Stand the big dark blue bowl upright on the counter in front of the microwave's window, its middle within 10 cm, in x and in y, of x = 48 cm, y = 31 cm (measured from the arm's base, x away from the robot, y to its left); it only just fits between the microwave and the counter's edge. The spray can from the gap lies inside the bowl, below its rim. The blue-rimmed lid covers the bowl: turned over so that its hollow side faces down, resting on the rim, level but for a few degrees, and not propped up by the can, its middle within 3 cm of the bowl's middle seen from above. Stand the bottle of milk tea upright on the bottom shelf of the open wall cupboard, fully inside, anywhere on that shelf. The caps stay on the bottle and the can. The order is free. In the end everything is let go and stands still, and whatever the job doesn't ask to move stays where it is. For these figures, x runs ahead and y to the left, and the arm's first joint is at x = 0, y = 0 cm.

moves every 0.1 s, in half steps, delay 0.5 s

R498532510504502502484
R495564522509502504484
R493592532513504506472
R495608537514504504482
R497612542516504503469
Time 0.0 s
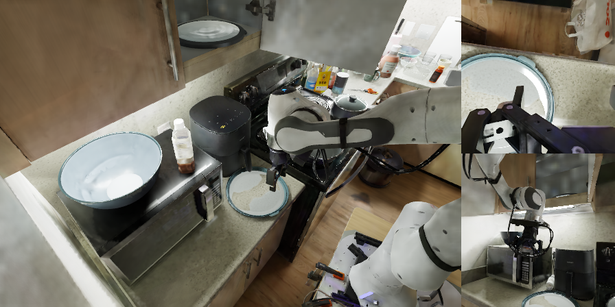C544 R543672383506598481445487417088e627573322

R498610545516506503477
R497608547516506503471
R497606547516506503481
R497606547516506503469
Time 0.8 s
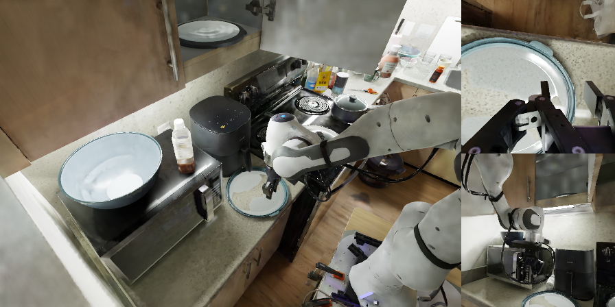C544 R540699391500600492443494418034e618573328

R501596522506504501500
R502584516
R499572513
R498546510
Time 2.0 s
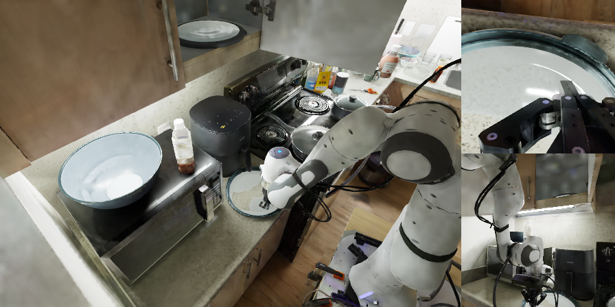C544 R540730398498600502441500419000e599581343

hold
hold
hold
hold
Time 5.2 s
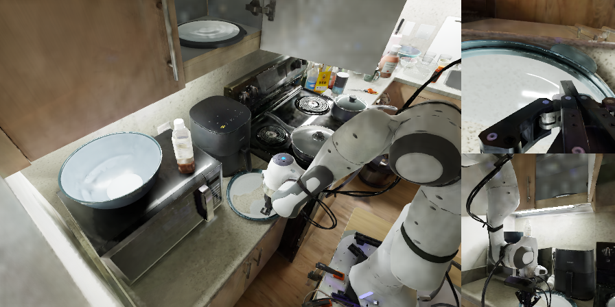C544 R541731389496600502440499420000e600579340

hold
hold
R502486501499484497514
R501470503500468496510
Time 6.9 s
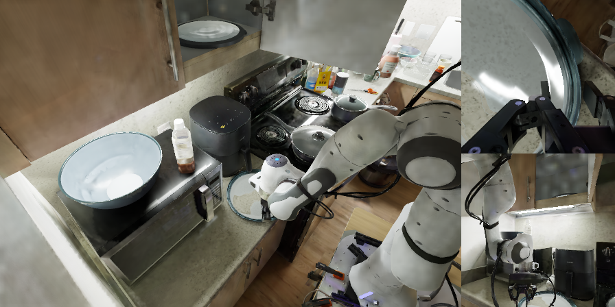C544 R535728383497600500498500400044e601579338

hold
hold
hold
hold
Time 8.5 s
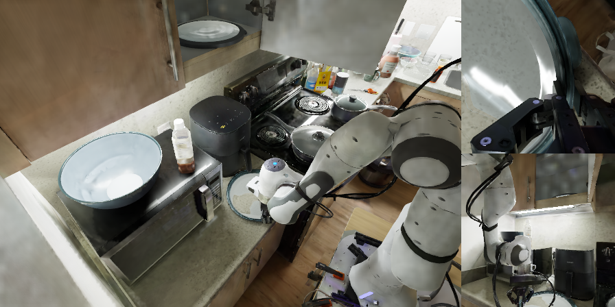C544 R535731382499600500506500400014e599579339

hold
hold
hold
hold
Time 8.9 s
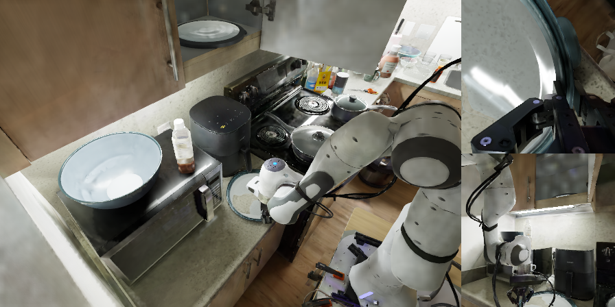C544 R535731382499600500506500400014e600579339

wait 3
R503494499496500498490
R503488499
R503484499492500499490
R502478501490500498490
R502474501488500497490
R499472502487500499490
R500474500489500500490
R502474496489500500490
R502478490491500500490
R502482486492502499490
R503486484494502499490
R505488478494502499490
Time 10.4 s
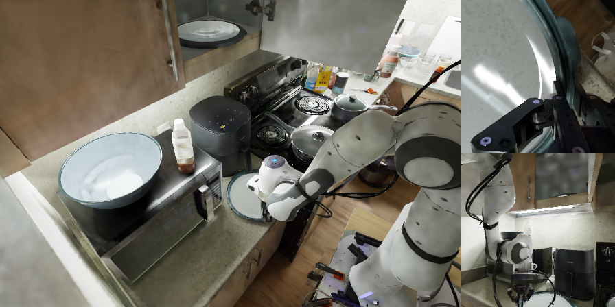C544 R536728382500600496506497400014e601579338

R505488474494502499490
R506488472494502499490
R507490470494502499490
R507490468494502499490
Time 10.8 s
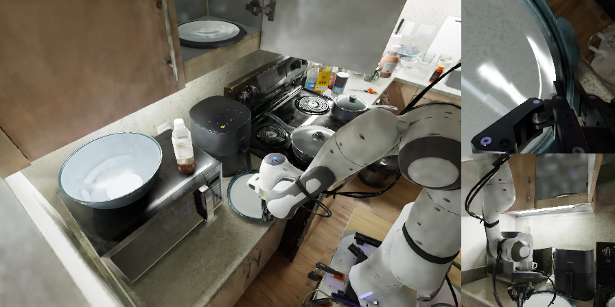C544 R536727381500600495507495400014e602578337

R507490468496504500490
R507492468496504500490
R508492466496504500490
R506494467496504500490
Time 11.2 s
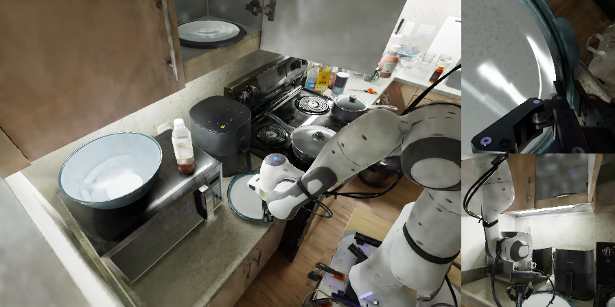C544 R537727379500600495507495400014e603578337

R505496469497504501490
R505498469497506501490
R504498471497506501490
R504500471499506502490
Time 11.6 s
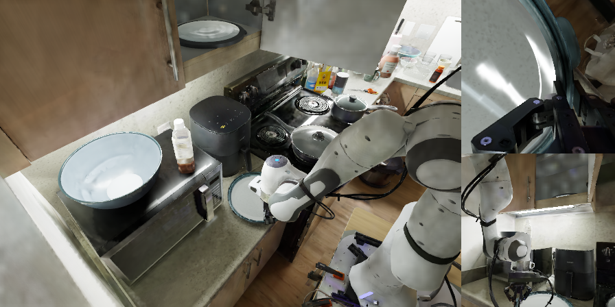C544 R538727377501600495508495400014e604577335

R501502472
R503504473501504503490
R503504473
R503506473502504501490
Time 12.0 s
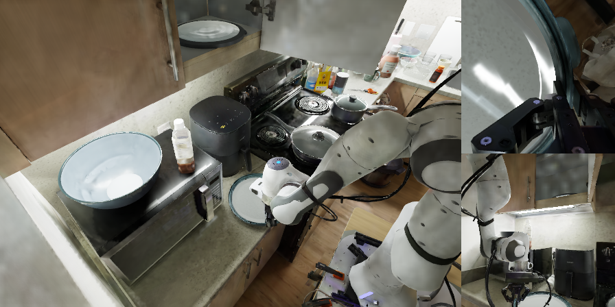C544 R539727374501600495508495400014e605577334

R504504476
R504506476503504499490
R506506476504504500490
R505506478
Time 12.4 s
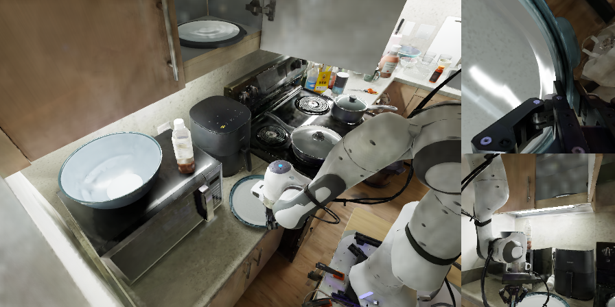C544 R540728372500600496508496400014e605576334

R505506478
R505504478504502500490
R504504480
R503502484
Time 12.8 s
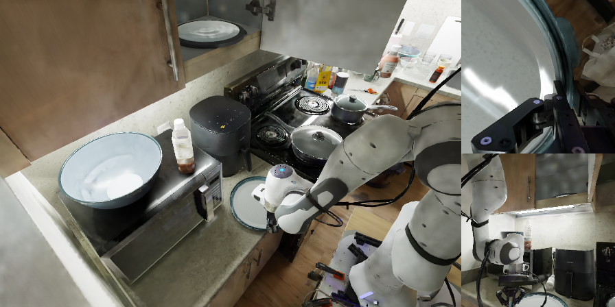C544 R540729369500600497507497400014e605576333

R501500487
R501498492
R501498492
R501498494
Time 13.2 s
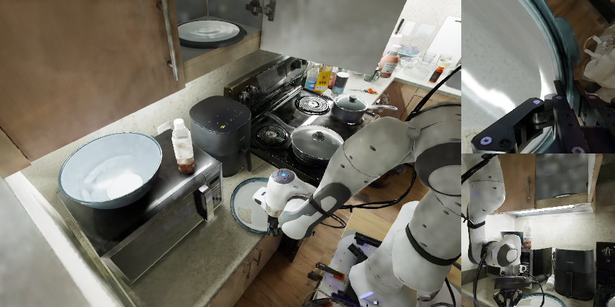C544 R541731367500600499507499400014e605576333

R502498496
hold
hold
hold
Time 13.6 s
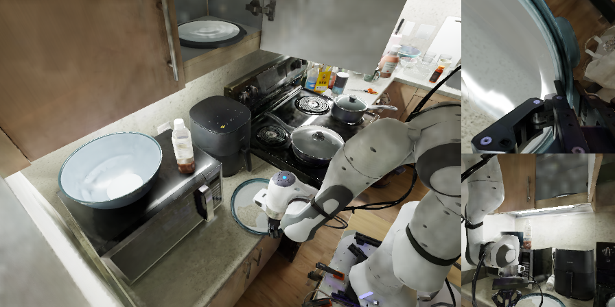C544 R541731366500600500507500400014e605576332

R500498504
R500498504
R500498504
R500498504
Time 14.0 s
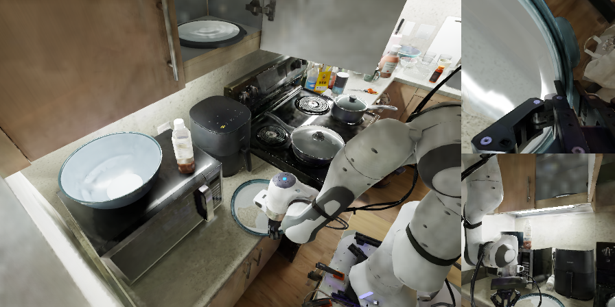C544 R541731365500600500506500400013e605576332

hold
hold
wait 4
R500500500500500500522
R500500500500500500522
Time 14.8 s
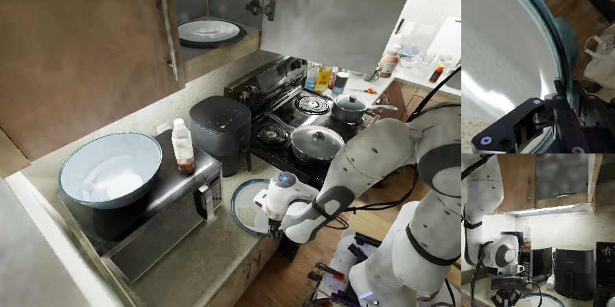C544 R541731366500600500506500400013e605576332

R500500500500500500521
R498500499500500500512
hold
hold
hold
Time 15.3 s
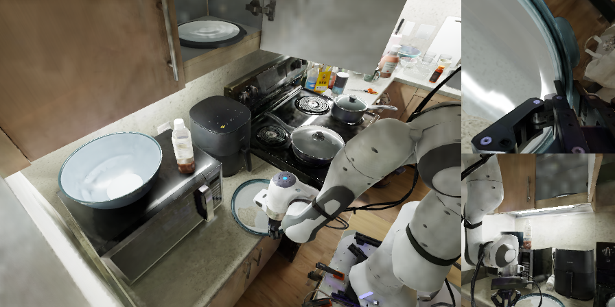C544 R541731366500600500506500400027e605576332

hold
hold
hold
hold
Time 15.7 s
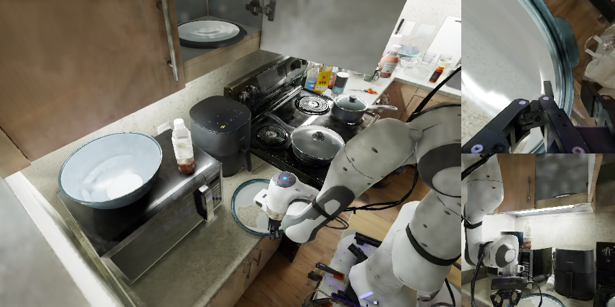C544 R541730366500600500506500400035e607576331

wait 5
R500468500
R500436500
R482402512497500512507
R465380524494500524507
R444368538487500538516
R430366550484500550511
R418368556482498555520
R411370557480496559511
R407372557482496560522
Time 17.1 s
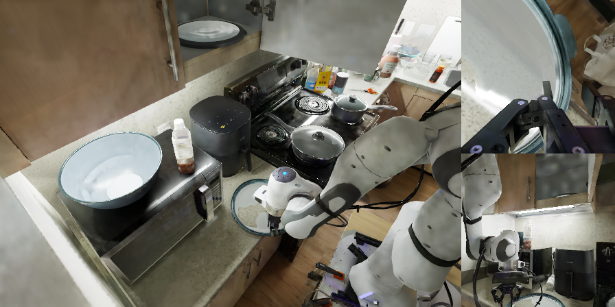C544 R538718368494600499505499400043e614574327

R403372560482496560512
R402372557486498562522
R402370557488498562514
R403368556494498563512
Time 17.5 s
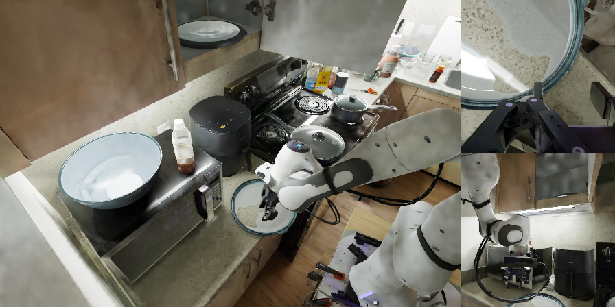C544 R526698377468594491505492400064e624573324

R407366553498500563505
R410362550505502563500
R414360547507502564500
R416358546511504564500
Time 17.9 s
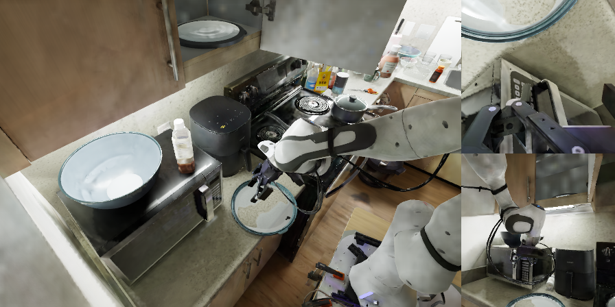C544 R513678386440579484508486401085e627573325

R419358545513506565500
R420374543512506558500
R421392540512506551500
R418438532510506533500
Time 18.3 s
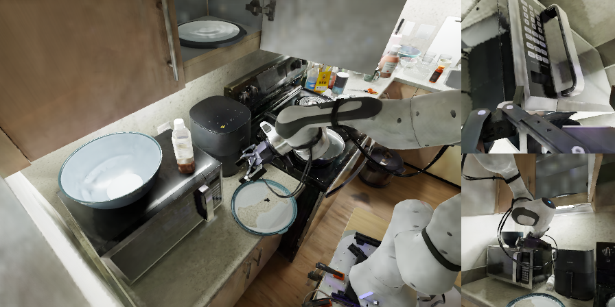C544 R500656392418556485511489401088e629573327

R413480525507506518500
R429510521506504507500
R449524521505504502500
R470526524504504500500
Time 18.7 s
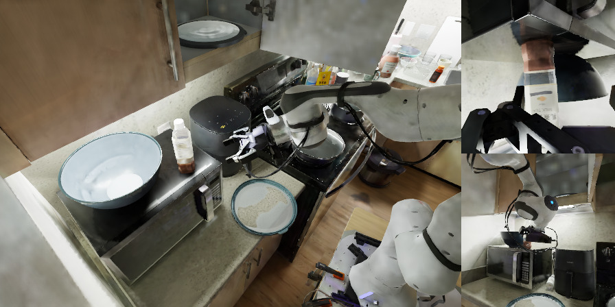C544 R490636395406531488511495401088e628573328

R483520523504504500500
R488516521504504500500
R489516519504504500500
R492516518
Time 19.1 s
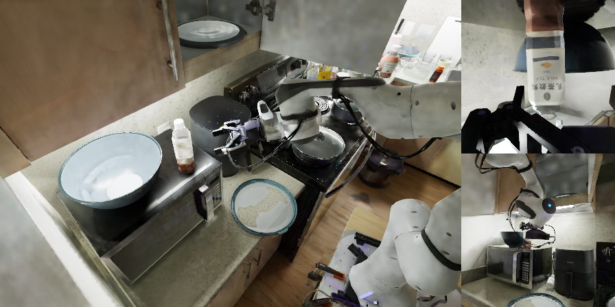C544 R481631395404524488511498401088e624573329

R492514514
R494508508
R497502503
hold
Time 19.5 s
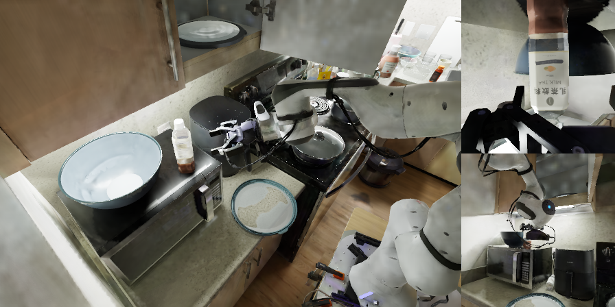C544 R480632397404524489511499401088e621573330

hold
R503498499
R504500500
R504500500
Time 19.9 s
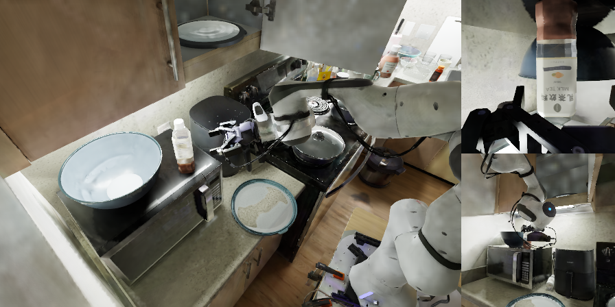C544 R479634398404525490510500401088e620573331

R503500497
R503498497
R503498497
R503498497
R503498497
R503498497
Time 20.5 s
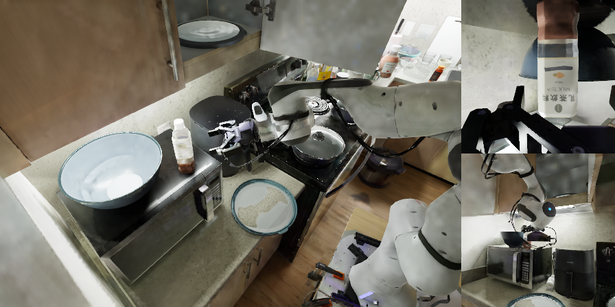C544 R479634399404525491510500400088e619573331

R503498497
R503498497
R503500497
R503502497
R503502497
R502502496
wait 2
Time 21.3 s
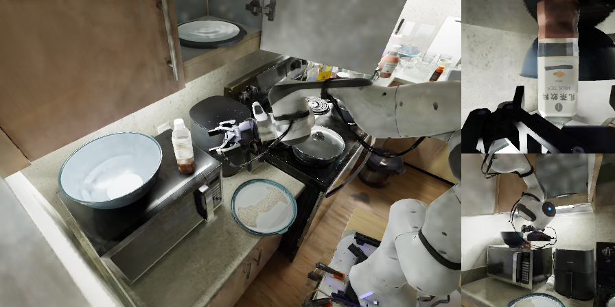C544 R479633399403525491509500400088e620573331

hold
hold
R471508496
R443516495
R416522493
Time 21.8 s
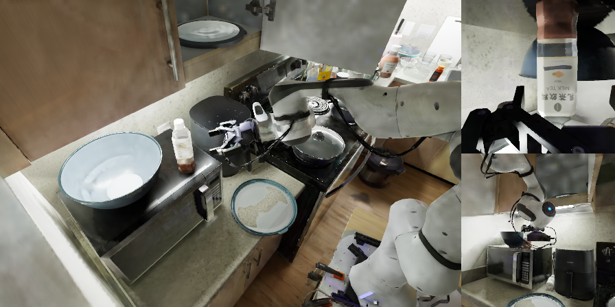C544 R479634398403525491510500400088e620573331

R395530500
R385534508
R382538514
R396534517
R409528519
R434520521
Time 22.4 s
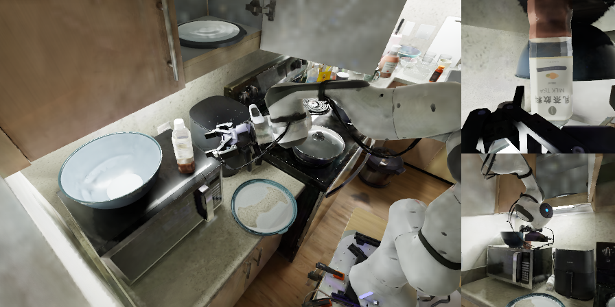C544 R471635394403524490510498401088e614574331

R454512521
R470508519
R479504519
R482504516
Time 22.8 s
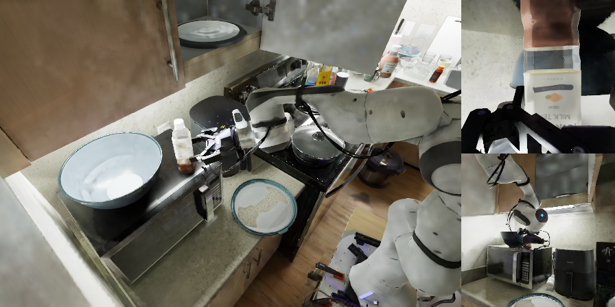C544 R460639393404525490510498401088e606576332

R483504514
R484506512
R489508510
R492506508
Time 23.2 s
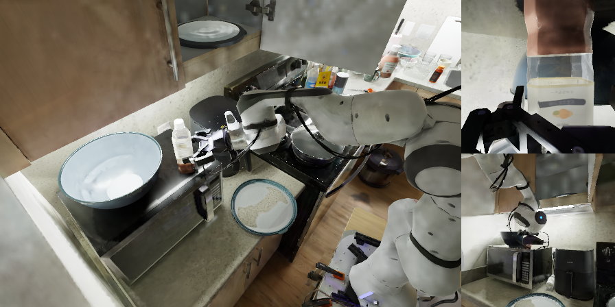C544 R457639394404525490510498401088e601578333

R498502505499500502460
R503498503499500502460
R504496502499500502460
R505494498499500502460
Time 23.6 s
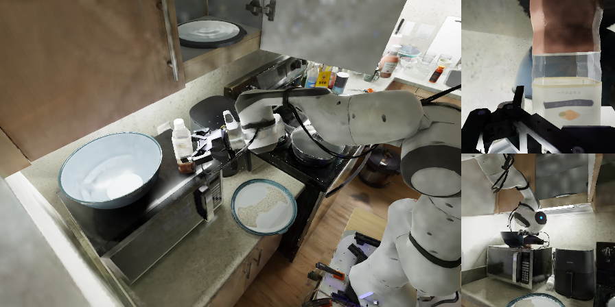C544 R455640395404525491510500400088e599578334

R504496495499500502460
R502496495499498502460
R502496495499498502460
R504496495500498500460
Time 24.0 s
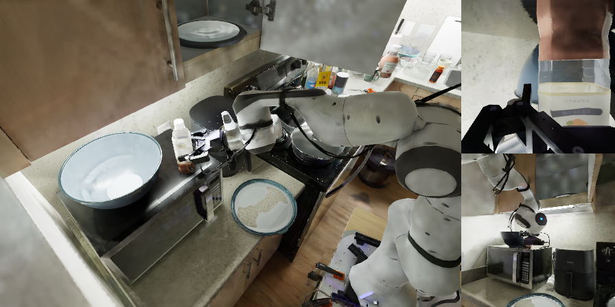C544 R454641397403525491509500400061e598579334

R504496495
R504496495
R504496495
R504496495
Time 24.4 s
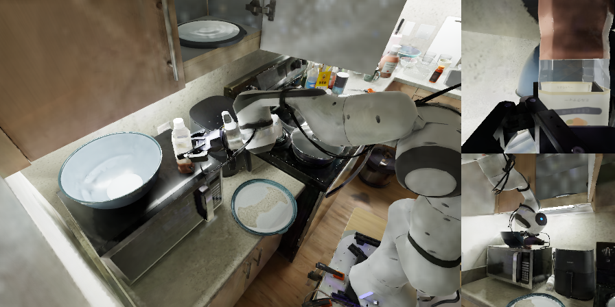C544 R454640396403524491509500400056e598579334

R504484495
R504472495
R503462497
R503454497
R503466499
R500478500
R498490504
R498498504
R498500504497504497490
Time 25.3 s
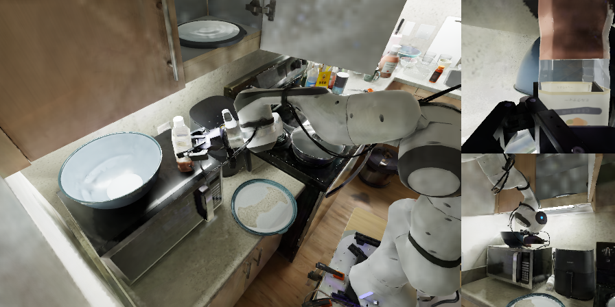C544 R455636396403523490510501401056e600578334

R498498505
R497498503
R497498503
hold
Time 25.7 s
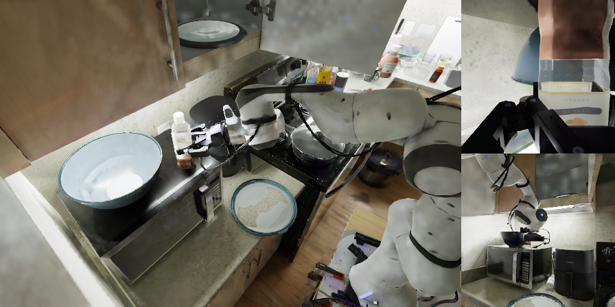C544 R455634395403523490511501401056e601578333

hold
hold
hold
hold
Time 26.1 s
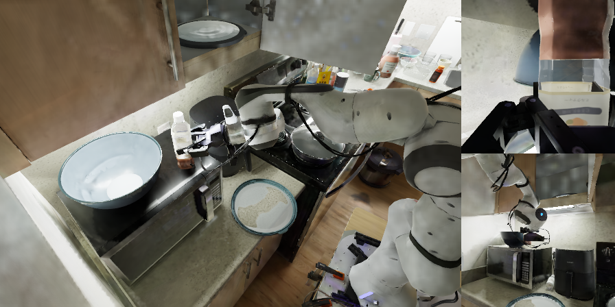C544 R455634396403524491509500400056e601578333

R544484509
R590466518
R628446526
R656430528
R653410520
R637398511496496505490
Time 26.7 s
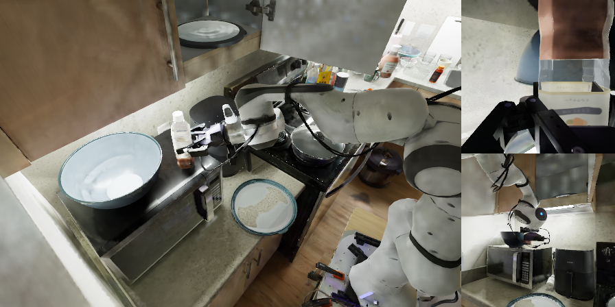C544 R455634396403524491509500400056e603577333

R609378506494498504490
R583366506494498504490
R559352511495500502490
R543342517
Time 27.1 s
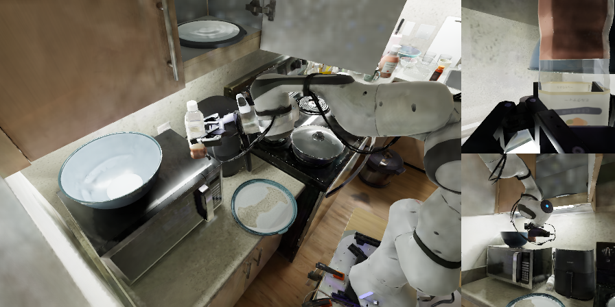C544 R474623405404526495506502400056e616574331

R533336525497502501490
R526334531
R522336534496502500490
R519338537496502498490
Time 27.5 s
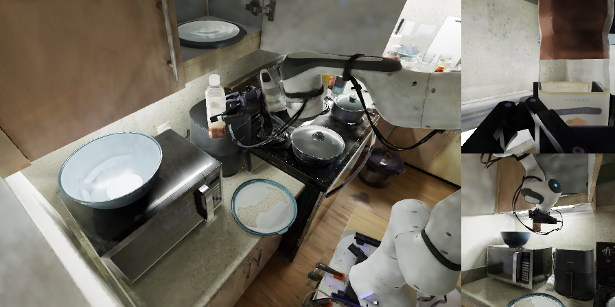C544 R486601409403525497504501400056e628573328

R517340540496502498490
R514340543497502497490
R496358549497502497490
R481374553498502495490
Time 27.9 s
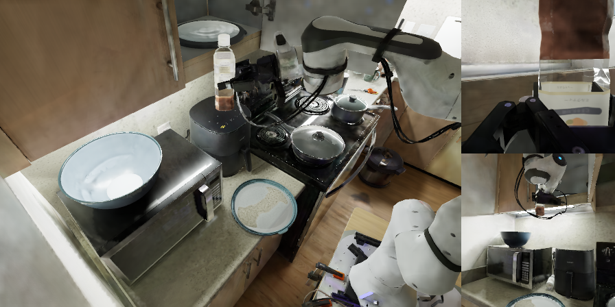C544 R491577413403523499501501400056e632573326

R443414554498502495490
R413446553499500493490
R376486552499500493490
R353512551499498493490
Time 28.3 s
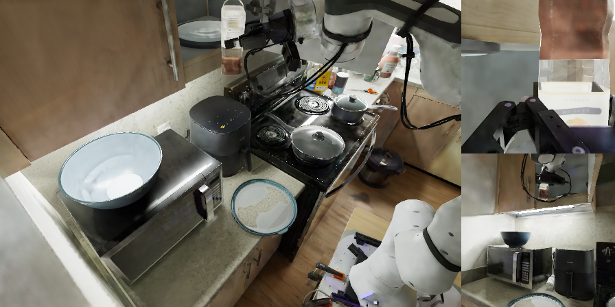C544 R497547417402522502498500400056e628573328

R338526549501498494490
R335526547
R347524544
R360522539
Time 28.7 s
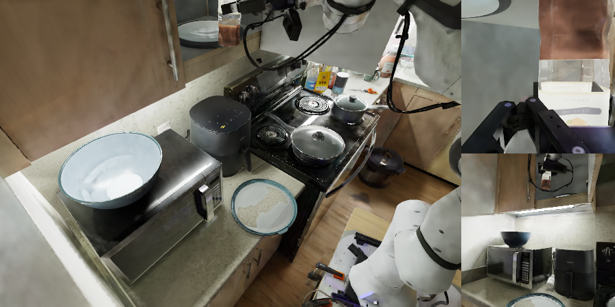C544 R488537422403522504496500400056e616575334

R402528529
R439532519
R470530509499494502490
R488520503498494504490
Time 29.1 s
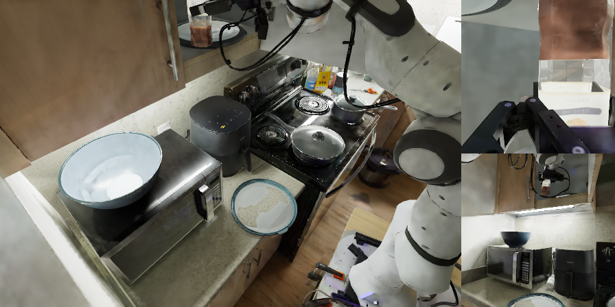C544 R469541427403525505495500400056e601580342

R496510500500494504490
R496508500500494504490
R496510500501494503490
R496510500501494503490
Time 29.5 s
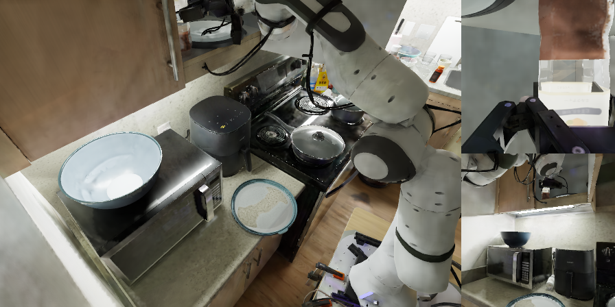C544 R458546430404526505495500400056e590586348

R496510498501494503490
R495510498501494503490
R496510498
R498508499
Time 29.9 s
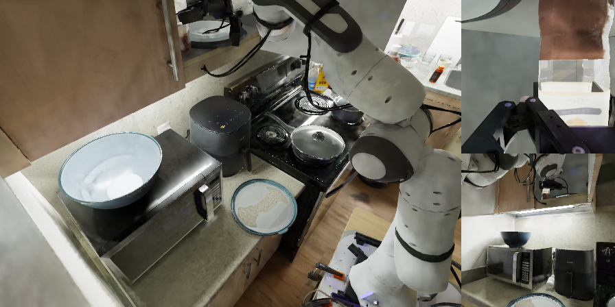C544 R458546430403526505495499400056e589587348

R498504499
hold
hold
hold
hold
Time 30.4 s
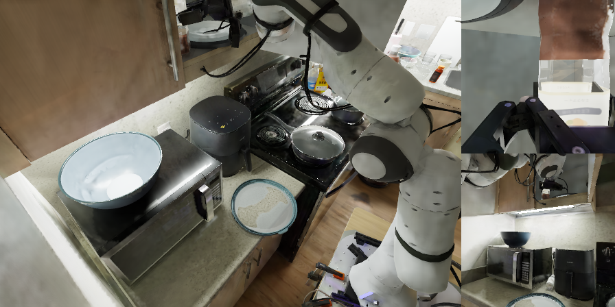C544 R457547430403524503497500400056e589587349

hold
hold
hold
hold
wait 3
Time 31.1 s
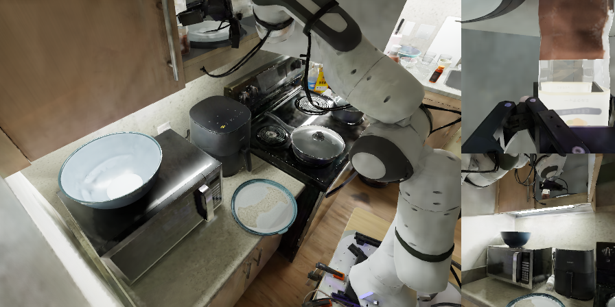C544 R457547430403524503497500400056e590587349

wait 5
R499502502500502500532
R499502502500502500532
R499502502500502500532
R501500503500502500524
R504496502500502500515
